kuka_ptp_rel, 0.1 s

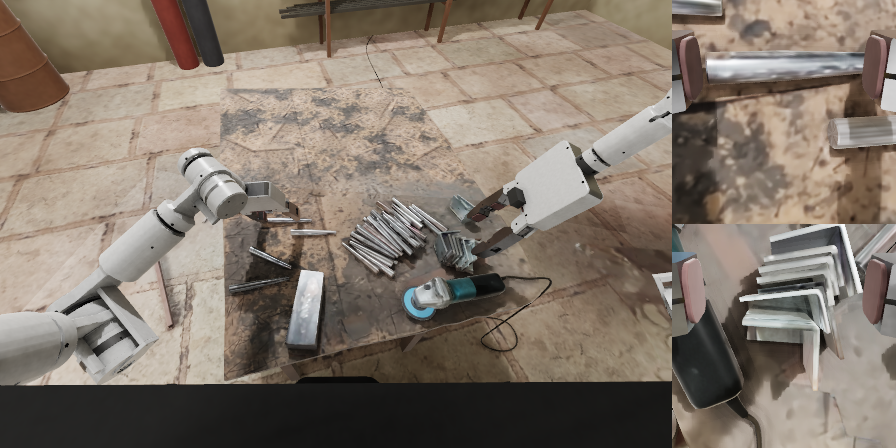R joints 150 -54 58 71 -109 104 -60, 505 -379 158, 8 36 -93, 98 -20 0, 101. L joints -116 -88 137 -95 -9 88 -49, 662 189 38, 41 -16 -90, -7 -99 14, 102. Torso joints 362. Base. Camera 65 2 812, 59 0 -81, -1 -100 0

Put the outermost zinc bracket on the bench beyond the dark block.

L: PTP_REL {A1 -0.18, A2 1.38, A3 -0.70, A4 -2.31, A5 -1.16, A6 0.41, A7 1.62}
SET_base({forward 0.0, left 0.0, turn_left -0.09})
